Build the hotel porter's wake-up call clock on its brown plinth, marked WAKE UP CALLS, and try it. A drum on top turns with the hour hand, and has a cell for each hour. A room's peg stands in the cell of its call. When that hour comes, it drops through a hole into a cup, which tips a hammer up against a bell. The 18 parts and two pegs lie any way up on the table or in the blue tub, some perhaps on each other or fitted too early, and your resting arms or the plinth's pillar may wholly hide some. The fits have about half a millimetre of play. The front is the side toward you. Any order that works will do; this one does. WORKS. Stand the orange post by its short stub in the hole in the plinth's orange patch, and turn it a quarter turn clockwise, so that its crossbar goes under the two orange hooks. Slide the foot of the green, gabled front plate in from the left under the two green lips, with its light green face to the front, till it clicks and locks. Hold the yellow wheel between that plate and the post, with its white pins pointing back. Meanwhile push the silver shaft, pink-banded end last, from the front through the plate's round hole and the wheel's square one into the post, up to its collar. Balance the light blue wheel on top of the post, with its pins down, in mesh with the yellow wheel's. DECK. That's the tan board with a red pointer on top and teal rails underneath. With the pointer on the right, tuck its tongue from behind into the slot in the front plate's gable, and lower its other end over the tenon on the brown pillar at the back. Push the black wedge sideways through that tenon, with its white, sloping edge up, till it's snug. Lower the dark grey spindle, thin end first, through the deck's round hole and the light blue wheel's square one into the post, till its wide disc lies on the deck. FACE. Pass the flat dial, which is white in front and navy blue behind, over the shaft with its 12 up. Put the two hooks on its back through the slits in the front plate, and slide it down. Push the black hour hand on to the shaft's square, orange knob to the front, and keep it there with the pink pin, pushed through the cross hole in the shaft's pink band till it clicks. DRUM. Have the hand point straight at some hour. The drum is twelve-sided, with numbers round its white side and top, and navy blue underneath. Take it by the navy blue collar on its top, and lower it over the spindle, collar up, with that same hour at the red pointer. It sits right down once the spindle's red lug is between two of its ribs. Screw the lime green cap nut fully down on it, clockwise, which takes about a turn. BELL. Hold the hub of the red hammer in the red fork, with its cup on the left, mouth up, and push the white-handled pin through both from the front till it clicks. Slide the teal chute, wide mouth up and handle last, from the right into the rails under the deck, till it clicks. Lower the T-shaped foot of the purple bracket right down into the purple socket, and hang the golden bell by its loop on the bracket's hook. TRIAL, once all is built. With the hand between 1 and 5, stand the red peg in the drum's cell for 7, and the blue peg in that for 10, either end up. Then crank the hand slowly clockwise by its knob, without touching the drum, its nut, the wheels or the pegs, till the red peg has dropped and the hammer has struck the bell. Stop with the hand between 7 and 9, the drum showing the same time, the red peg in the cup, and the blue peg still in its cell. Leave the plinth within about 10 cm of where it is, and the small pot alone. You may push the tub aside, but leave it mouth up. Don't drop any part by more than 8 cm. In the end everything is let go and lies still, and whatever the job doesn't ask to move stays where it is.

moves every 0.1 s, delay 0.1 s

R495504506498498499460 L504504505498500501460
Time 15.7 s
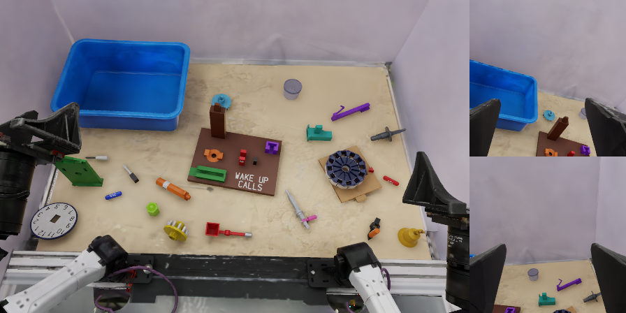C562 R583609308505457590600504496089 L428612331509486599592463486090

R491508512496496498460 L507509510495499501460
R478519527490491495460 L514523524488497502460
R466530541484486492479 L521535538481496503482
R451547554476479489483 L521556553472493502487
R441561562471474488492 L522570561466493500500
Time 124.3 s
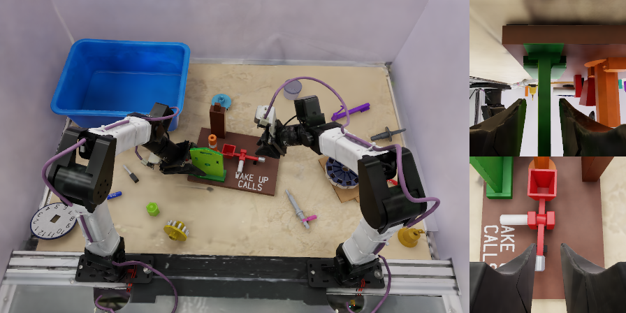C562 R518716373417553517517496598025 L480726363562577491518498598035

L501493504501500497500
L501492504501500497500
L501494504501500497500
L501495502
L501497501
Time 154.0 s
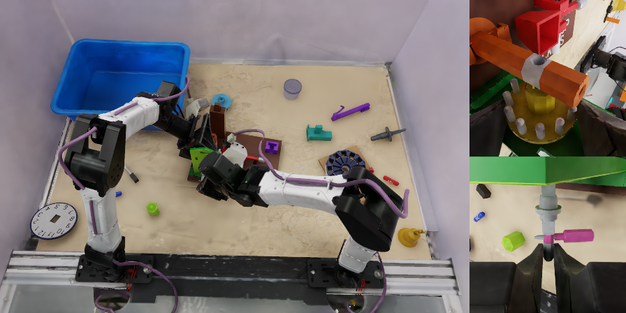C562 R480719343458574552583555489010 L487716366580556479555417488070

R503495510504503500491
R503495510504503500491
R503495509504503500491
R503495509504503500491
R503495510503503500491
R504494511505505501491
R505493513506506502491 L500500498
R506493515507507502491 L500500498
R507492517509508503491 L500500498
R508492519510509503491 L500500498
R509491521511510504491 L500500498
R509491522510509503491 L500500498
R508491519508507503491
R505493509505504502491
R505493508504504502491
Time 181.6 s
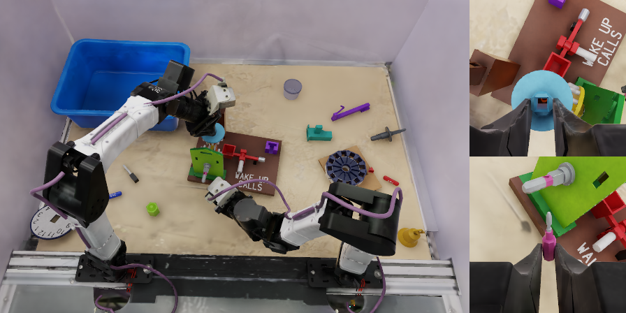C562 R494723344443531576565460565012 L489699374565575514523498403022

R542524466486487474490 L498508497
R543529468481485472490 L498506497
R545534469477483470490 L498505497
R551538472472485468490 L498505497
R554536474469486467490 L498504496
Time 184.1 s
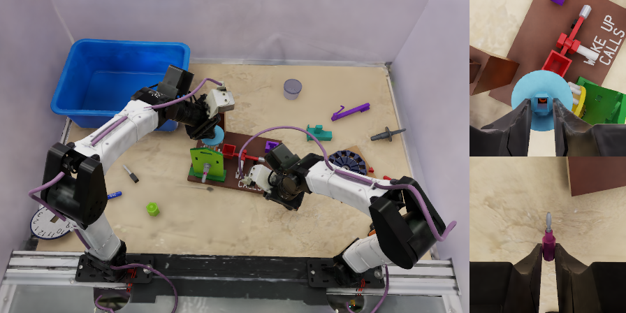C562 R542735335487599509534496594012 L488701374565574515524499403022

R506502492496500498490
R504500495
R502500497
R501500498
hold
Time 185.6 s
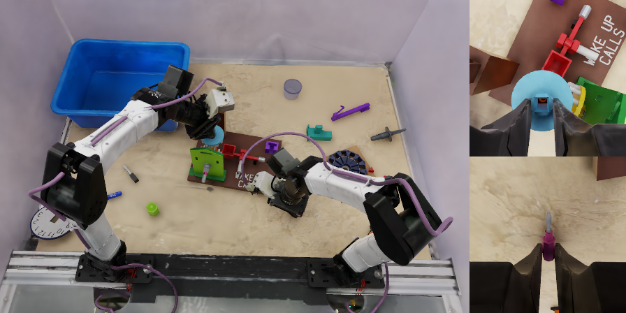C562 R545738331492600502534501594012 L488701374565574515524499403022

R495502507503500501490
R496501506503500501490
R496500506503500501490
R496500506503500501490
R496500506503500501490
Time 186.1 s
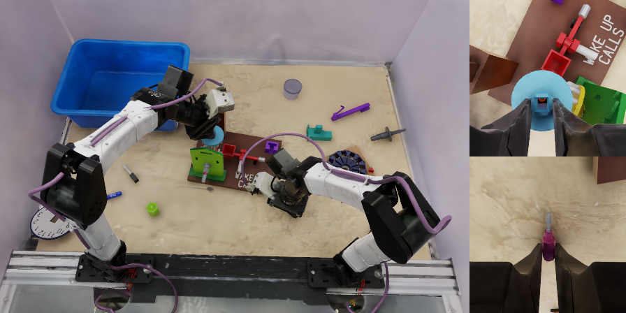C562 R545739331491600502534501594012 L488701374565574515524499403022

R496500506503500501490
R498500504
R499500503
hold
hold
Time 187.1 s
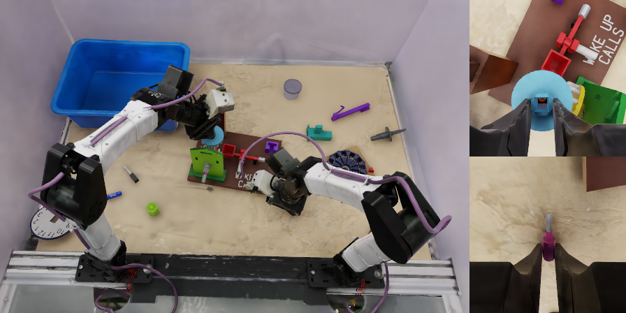C562 R544739333490599504534499594012 L488701374565574515524499403022

R501500499499500500517 L500499500500500500520
hold
hold
hold
hold
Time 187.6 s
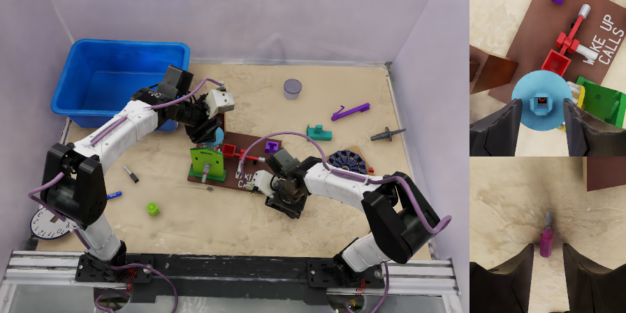C562 R544739332490599504534499594030 L488701374565574515524499403044

hold
R501493497499500499530 L499494499
R502487495498501499530 L498489499498499500500
R503476499499506501523 L497481500497497499500
R502466505501511504500 L497473502496494497500
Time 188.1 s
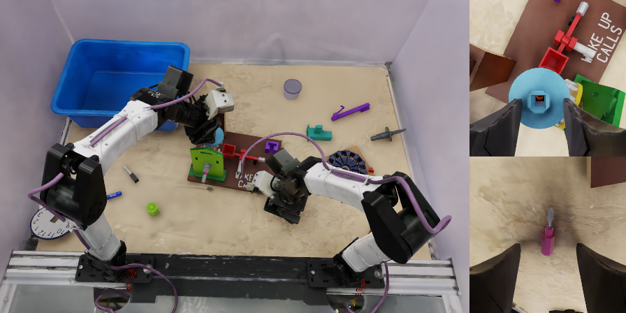C562 R545739331492600503534500594059 L488701372564575514524497403044

R504457518508519507500 L493465504493487493500
R508454526513525509500 L487463505490480491500
R516456536519531510500 L479463503485473489500
R522457543524535510500 L476463502482469488500
R530459550528538510500 L474467497478466488500
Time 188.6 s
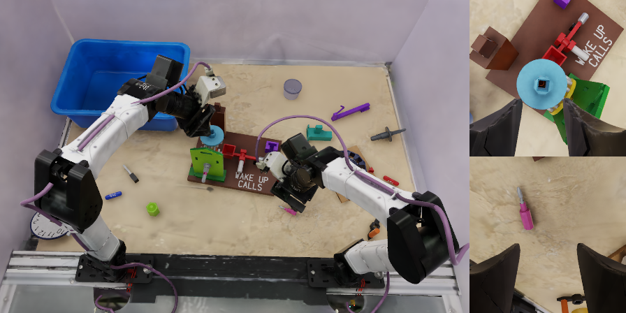C562 R549726338486598517556494583060 L484691373565573519541486410044

R533460556532539511500 L472472493474463488500
R536466555532540511500 L471479489470460488500
R538473551530540511500 L469484486468458489500
R537482544525537511500 L469491485466457490500
R535487541522535512500 L468497484465456491500
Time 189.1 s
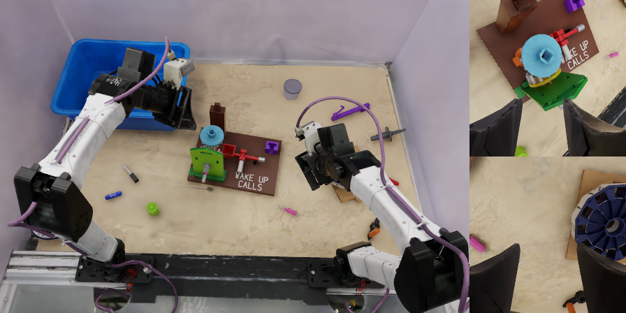C562 R563716352493587548585480548060 L475683371564572524569459440044

R531491537519530511500 L470504483465457493500
R527493533518527511500 L471509482466458494500
R521497528515521508500 L475515482467463496500
R516501523512516506500 L477520482468466497500
R510503517509510504500 L481521485472471498500
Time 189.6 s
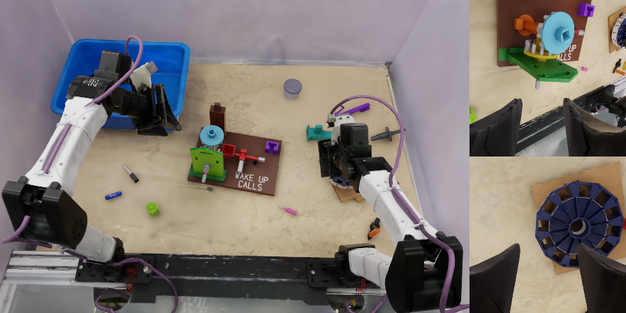C562 R576717360506579562598485510060 L464681367558577526580440501044

R505503513507506503500 L483521486475474499500
R503499511507504502500 L486518488479479500500
R501495511506503502500 L488515491483482500500
R501493511506503501500 L490512494487487501500
R501492511506502501500 L492512495490490501500
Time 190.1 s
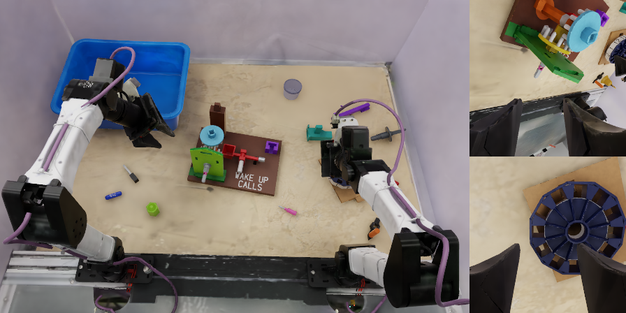C562 R578720361508578562599486504060 L459686364554582520574443536044

R501492511506502501500 L493509497493494502500
R501492511507502501500 L494509498495496502500
R501492510506502501500 L494507499496497502500
R501494507504502501500 L494507500496497502500
R501497504 L495507500496497502500
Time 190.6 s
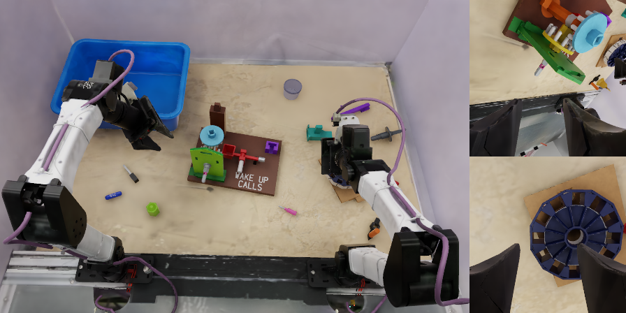C562 R578719363508576565599487503060 L459687364553583518572445542044

R501498501 L495507500497497502500
L496506500497498501500
L497506500
L498505500
L500505500
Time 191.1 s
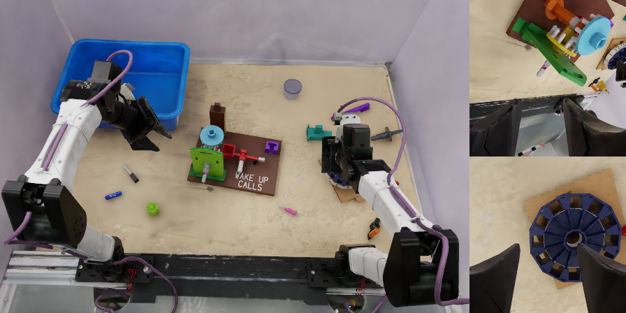C562 R578719364509575566599487501060 L457688364551584518572446545044

L500504500
L500503500
hold
hold
hold
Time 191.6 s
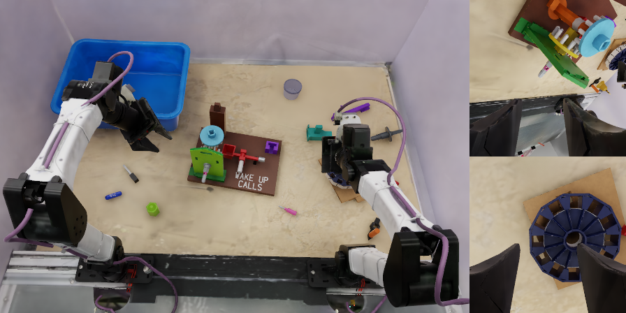C562 R578719364509575566599487501060 L457689364551584517572447546044

hold
R501503500
R501507500500499500500
R501513500501498501500
R501519501
R500523500
R498522502501497501500
R497518504501496501500
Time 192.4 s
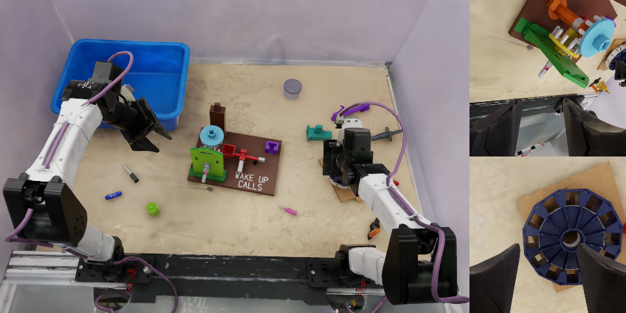C562 R580723363510575565599487499060 L457689364551584517572447546044

R497515504502496501500
R497512504501496501500
R497511502501496500500
R497509501501496500500
R497508500500497500500
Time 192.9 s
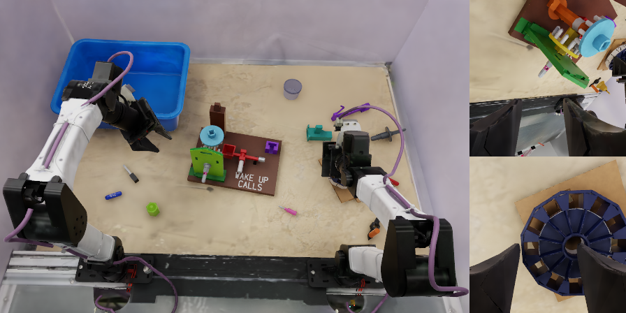C562 R580726364509574566599488499060 L457689364551584517572447546044

R497507500500497500500
R497506500500497500500
R496506500500496500500
R496507499499496500500
R497506499499497500500
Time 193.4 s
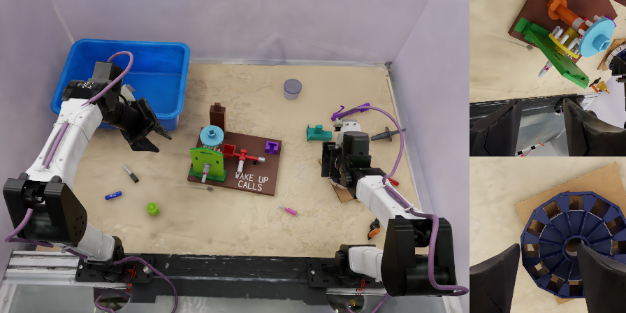C562 R580727364509574567599488500060 L457689364551584517572447546044

R498504499
R498502500
hold
hold
hold
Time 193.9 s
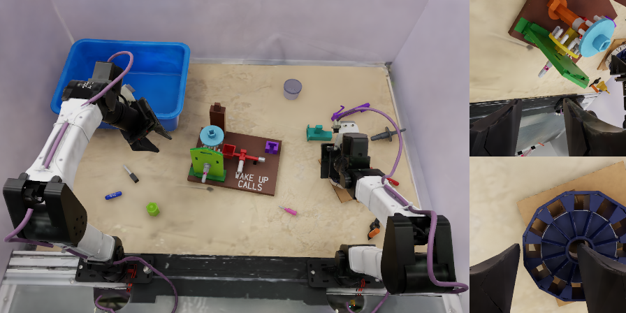C562 R580728364508574567599488502060 L457689364551584517572447546044

hold
R501500499500500500477
R501500499500500500477
R500500499500500500482
R500501498499500500487
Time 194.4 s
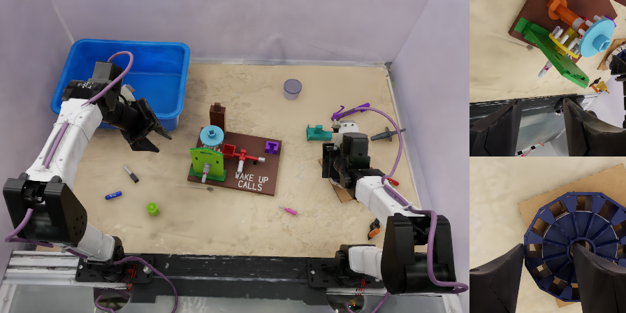C562 R579728364507573567599488502051 L457689364551584517572447546044

R500501498499500500487
R501501498499501500487
R500501498
R500501498
R500501498
R501501498
R500501498
R500501498
R500501498
R501501498
R501501498
R500501498
R500501498
hold
R501501498
R501498498
R501495498
R499488499
R498482500
R497479503
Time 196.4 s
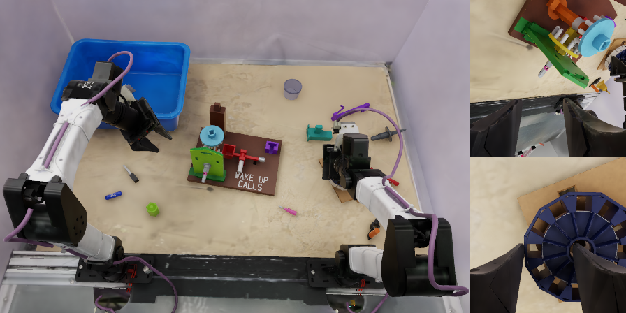C562 R579728363507575566599489502051 L457689364551584517572447546044

R498477508503500499490
R498477513506500499490
R498477518508499499490
R498478520510499499490
R498477521511499499490
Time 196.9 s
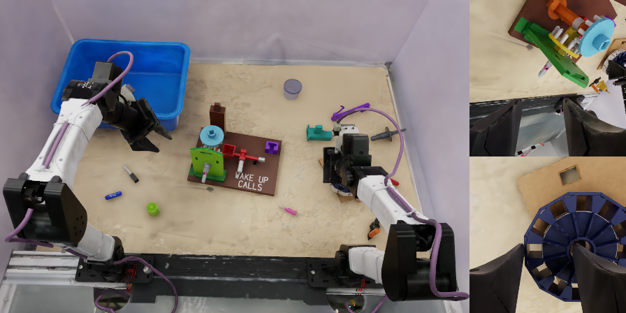C562 R579728358508580559599489502051 L457689364551584517572447546044

R498477522511499499490
R498477522511499499490
R498479521510499499490
R499483517509500500490
R500490512506500500490
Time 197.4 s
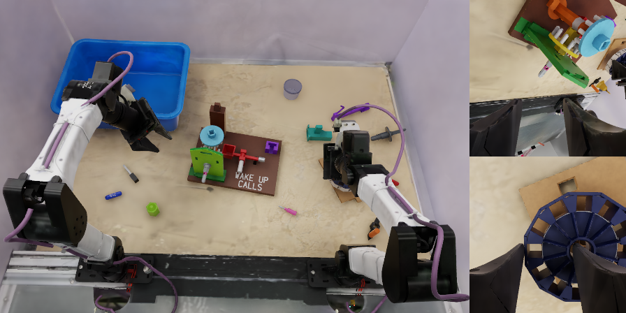C562 R579724361508577563599489502051 L457689364551584517572447546044

R500495507504500500490
R500498503
hold
hold
R500502499
